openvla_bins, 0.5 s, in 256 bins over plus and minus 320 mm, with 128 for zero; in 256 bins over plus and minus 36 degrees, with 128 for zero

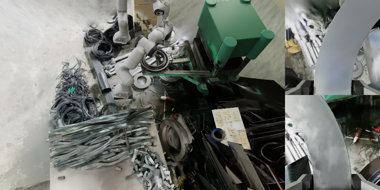R 263 -598 2106, -4 41 91, 0 91 -41, 46. L 250 -860 2222, -5 41 91, 10 91 -41, 48. Camera 1781, 0 -45 -89

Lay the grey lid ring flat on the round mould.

128 128 128 129 129 127 129 128 128 128 128 128 128 129
